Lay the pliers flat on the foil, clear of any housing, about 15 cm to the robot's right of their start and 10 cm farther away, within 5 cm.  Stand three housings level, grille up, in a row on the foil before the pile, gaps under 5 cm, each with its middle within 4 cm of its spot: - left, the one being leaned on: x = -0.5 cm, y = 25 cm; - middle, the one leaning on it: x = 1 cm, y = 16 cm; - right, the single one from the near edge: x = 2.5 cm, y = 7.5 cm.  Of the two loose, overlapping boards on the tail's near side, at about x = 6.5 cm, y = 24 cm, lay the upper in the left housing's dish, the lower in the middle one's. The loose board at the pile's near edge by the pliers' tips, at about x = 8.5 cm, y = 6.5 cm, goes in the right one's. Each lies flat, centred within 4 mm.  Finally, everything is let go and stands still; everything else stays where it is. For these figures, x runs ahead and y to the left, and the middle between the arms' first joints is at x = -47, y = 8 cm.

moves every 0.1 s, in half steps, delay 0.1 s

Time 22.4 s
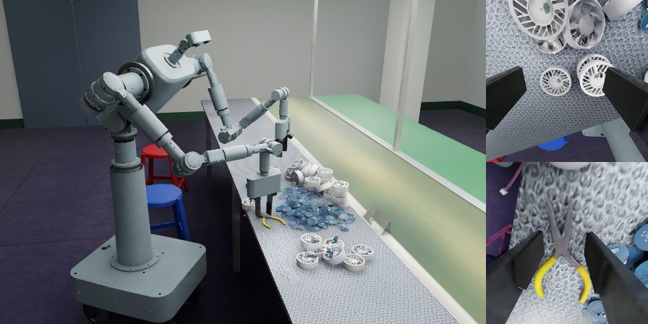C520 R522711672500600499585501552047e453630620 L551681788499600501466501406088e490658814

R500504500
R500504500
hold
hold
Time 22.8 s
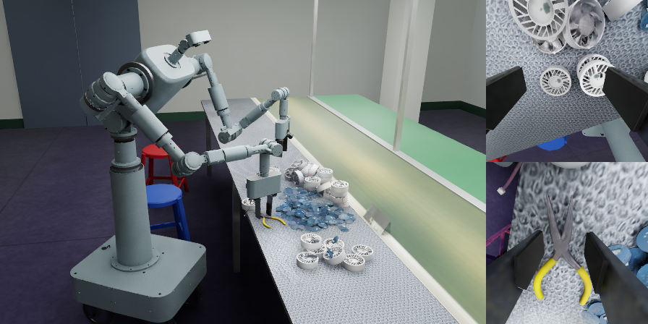C520 R522711672500600499585501552047e453630620 L551681788499600501466501406088e490658814

hold
hold
R500500500500500500461
R500500500500500500461
R500500500500500500479
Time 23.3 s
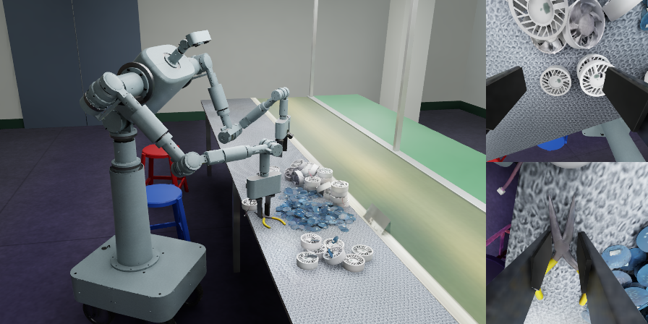C520 R522711672500600499585501552024e453630620 L551681788499600501466501406088e490658814

R500500500500500500490
R500500500500500500490
R500500500500500500490
R500486500
R500474500
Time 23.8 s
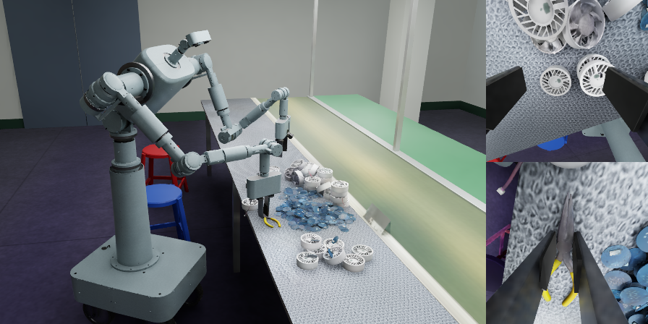C520 R521711672499600499585501552019e453630620 L551681788499600501466501406088e490658814

R501458491
R502446482
R504468488
R503494497
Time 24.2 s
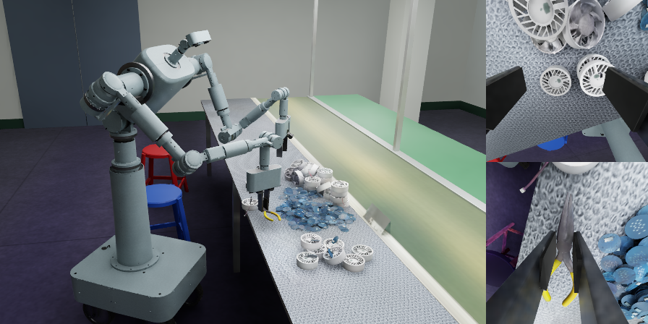C520 R522702670499600499585501553019e454628617 L551681788499600501466501406088e490658814

hold
hold
R518510452500514500490e500490478
R558532341501548502490e499468434
R576536255498570501490e496450405
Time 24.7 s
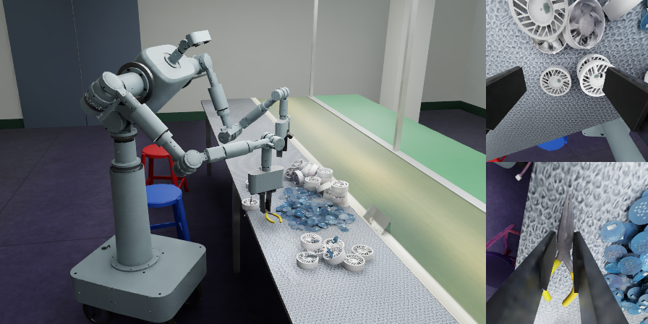C520 R525705662499600500590501544019e454626614 L551681788499600501466501406088e490658814

R553518290497558499490e494456423
R519502407500524500490e495480465
R505498485
hold
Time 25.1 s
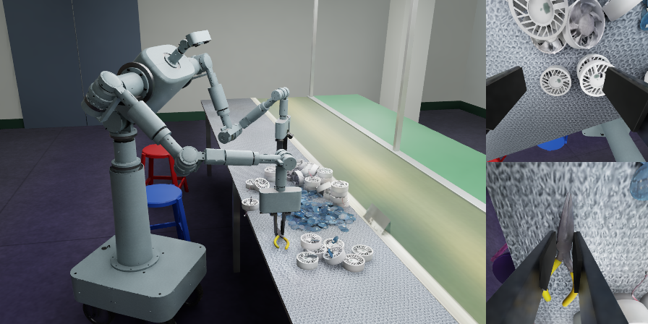C520 R534708629499600500599501513019e453619601 L551681788499600501466501406088e490658814

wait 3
R500502500
R498506501
R498506501
R500506500
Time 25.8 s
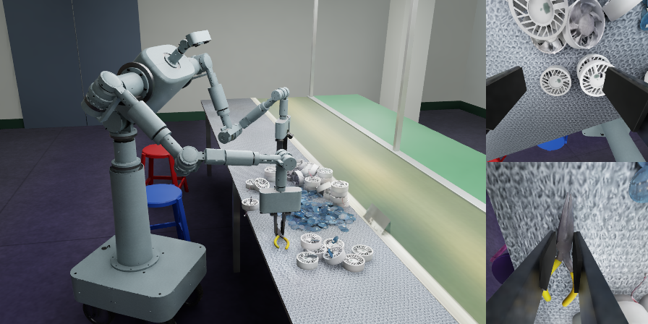C520 R534708629499600500599501513019e453619602 L551681788499600501466501406088e490658814

R500506500
R500504500
R501504502
R501506502
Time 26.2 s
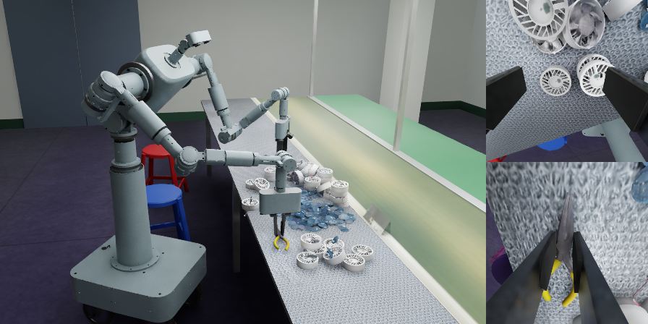C520 R534709629499600500599501513019e453620602 L551681788499600501466501406088e490658814

R500506500
R498504501
R498504501
R500504500
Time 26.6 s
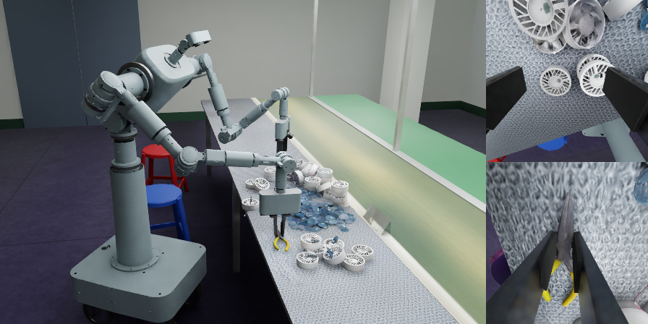C520 R534710629499600500599501513019e453620602 L551681788499600501466501406088e490658814

R500506500
R500506500
hold
hold
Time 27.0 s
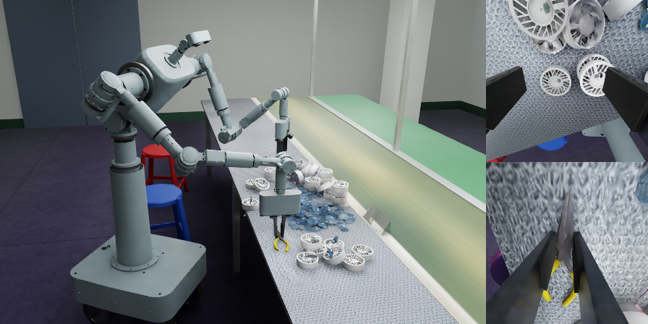C520 R534711629499600500599501513019e453620603 L551681788499600501466501406088e490658814

hold
hold
R500500500500500500540
R500498500500500500540
R500498500500500500540
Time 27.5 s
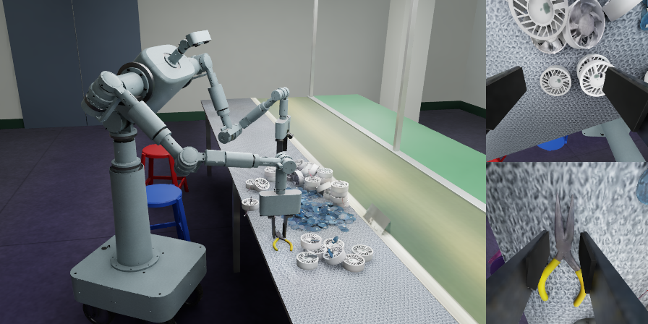C520 R534711629499600500599501513055e453620602 L551681788499600501466501406088e490658814

R500496500500500500533
R497458508500500500517
R493424515
R489434534499516498500
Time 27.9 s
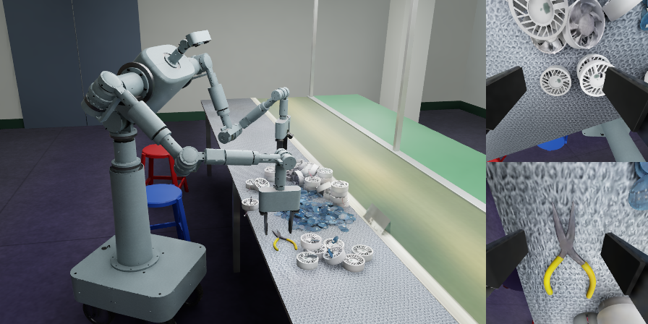C520 R533705631499600500599501513088e453620602 L551681788499600501466501406088e490658814

R479452553499534498500
R476458560500536500500
R478458562500534500500
R477458562500534500500
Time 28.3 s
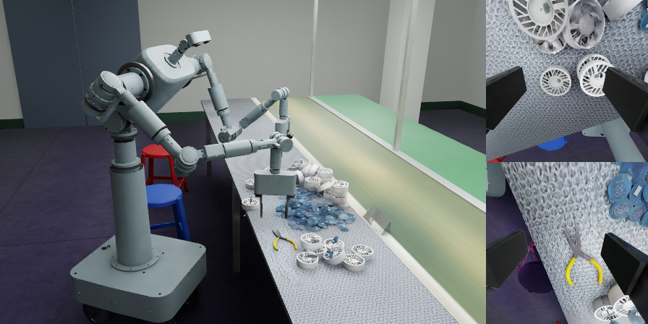C520 R529694642499600500599501488088e453620602 L551681788499600501466501406088e490658814

R477458562500534500500
R488476537501518497500
R499496509
hold
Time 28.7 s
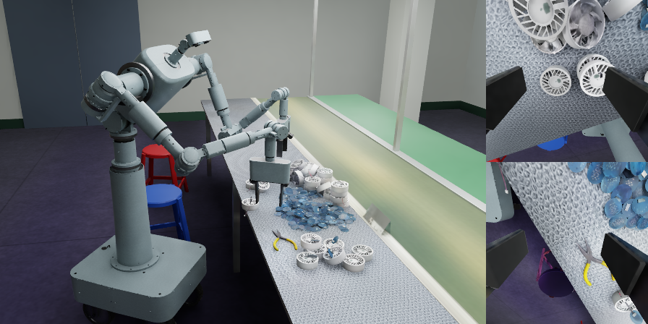C520 R526687652500600500596500471088e454621606 L551681788499600501466501406088e490658814

hold
hold
R498502505500502500500e502500506
R491510522499508503500e503506514
R484520542499516503500e504514526
